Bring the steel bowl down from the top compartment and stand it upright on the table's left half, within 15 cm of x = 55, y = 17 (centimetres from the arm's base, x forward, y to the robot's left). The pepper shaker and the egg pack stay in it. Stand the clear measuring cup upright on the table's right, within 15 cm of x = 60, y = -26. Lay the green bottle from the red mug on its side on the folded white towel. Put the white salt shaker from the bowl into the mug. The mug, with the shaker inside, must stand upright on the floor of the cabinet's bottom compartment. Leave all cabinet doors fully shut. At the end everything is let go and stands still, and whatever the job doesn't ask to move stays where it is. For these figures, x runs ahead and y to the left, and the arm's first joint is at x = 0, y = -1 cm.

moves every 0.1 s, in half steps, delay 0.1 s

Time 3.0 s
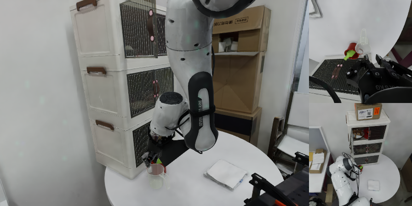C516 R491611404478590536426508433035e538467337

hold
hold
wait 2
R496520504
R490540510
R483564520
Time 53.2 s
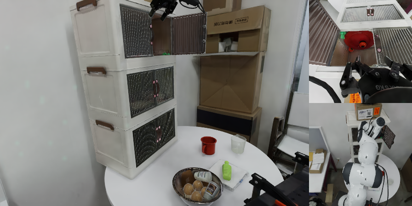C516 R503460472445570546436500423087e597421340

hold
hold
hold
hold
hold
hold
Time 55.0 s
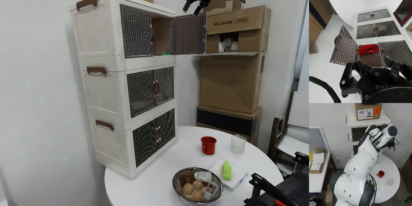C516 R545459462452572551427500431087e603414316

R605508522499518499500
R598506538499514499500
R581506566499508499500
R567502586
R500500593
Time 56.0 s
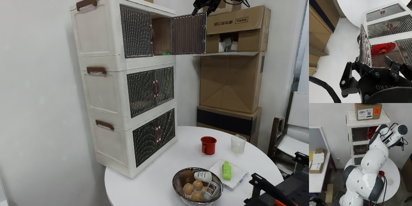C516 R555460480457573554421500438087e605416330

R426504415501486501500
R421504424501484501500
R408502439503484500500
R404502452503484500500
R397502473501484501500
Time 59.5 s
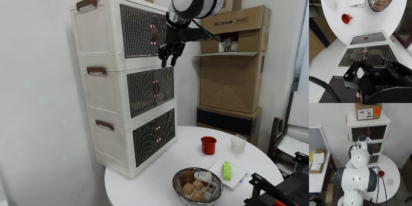C516 R515517439483590540424514437053e596417330

R503618469493502479500
R506616469493502479500
R508614469494502477500
R515614465494500477500
R518612462494498480500
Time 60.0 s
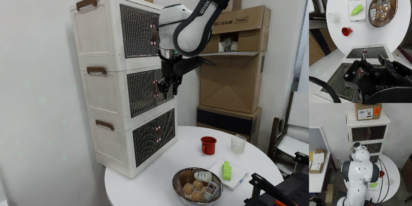C516 R517549430502595533427524436053e590424344

R527608459496496482500
R534608457496496482500
R541604450496494482500
R544600450497492483500
R552594448499492484500
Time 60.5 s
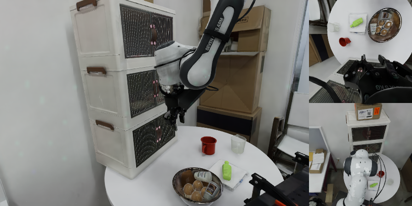C516 R525578417518594528436533431053e580434354

R555594445499492484500
R558594445497490486500
R555592445499490487500
R558592445499490487500
R558592445500490486500
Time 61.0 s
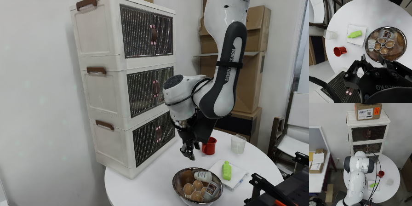C516 R540604402529592528448539424053e571443359

R531552469499496493500
R504512493
R496484510
R506494497
R504500493
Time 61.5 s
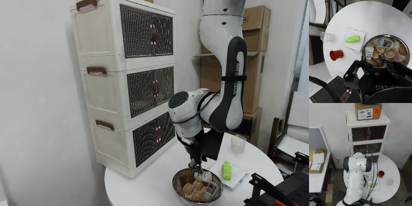C516 R545613397532590528452541423053e566449360

hold
hold
hold
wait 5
R507510501
R511522506500498500500
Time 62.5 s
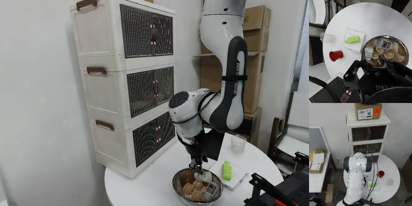C516 R545613397533590528452541423053e566450361

R518538510500496500500
R518546516501494501500
R517548517
R513548516
R510548516
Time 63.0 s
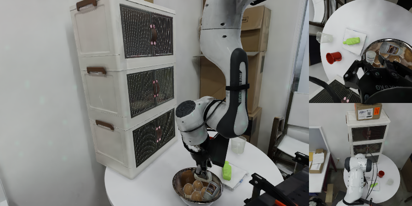C516 R551622399532590528454541421053e564456364

R510548516
R506530511
R500512506
R496498501
hold
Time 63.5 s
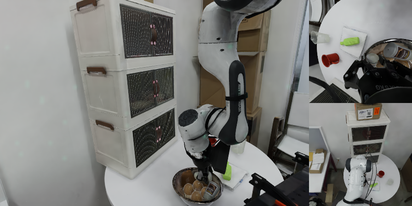C516 R552630402532590529454541421053e562463367

hold
hold
hold
hold
hold
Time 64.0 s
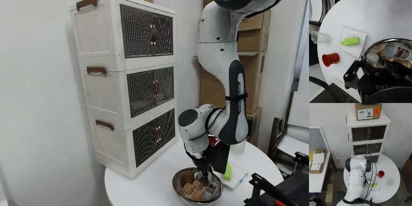C516 R552629402532590529454541421053e562463367

R500500500499500499460
R500500500499500499460
R500500500500500500460
R500500500500500500460
R500500500500500500460
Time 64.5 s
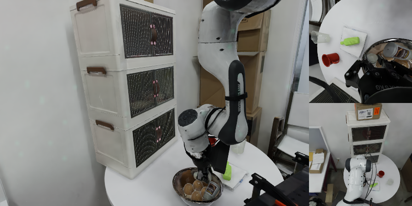C516 R552629402532590529454541421043e562463367

R500500500500500500460
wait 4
R499486499
R497472497
R501438501499496496490
R504414507497492492490
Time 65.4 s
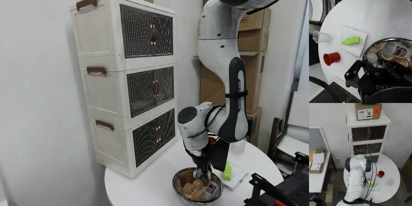C516 R552625402532590529455541421043e564459366

R521402530491488486490
R538406547487484482490
R561446569483478477490
R572476580483474475490
R572502589483474472490
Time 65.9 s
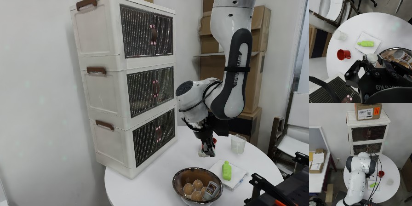C516 R562605414542587527476539411043e574446363

R564508597483474472490
R548508605482472470490
R537508610482472470490
R524508617484472470490
R517508619483472472490
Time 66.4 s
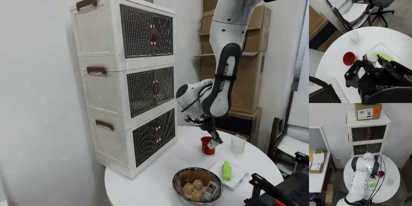C516 R577606441558577527511525404043e576457372

R510508620483474472490
R506506622483474472490
R502506623484474470490
R499508620484474473490
R497506574493486484490
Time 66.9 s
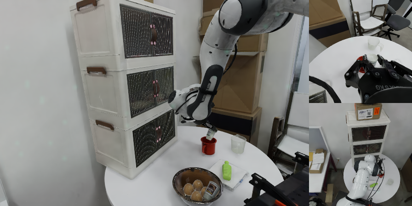C516 R579607472569565532540503408043e573477379

R497502523
R500496494
R499494499
hold
hold
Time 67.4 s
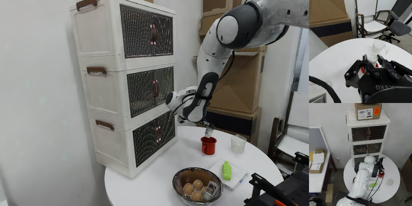C516 R579607478571563533543500410043e572485380

hold
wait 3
R497520497
R493540493
R490562493
R487566496
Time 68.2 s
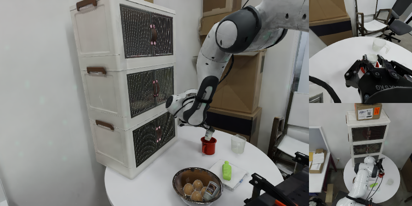C516 R578615476570562534543500410043e572490380

R492562500
R497556503
R500528503
R499506501
R499492501
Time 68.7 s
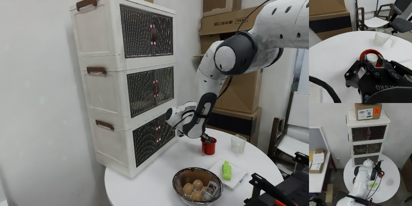C516 R577626476570562534543500410043e571502380

hold
R501502496
hold
hold
hold
R500498500499500501514
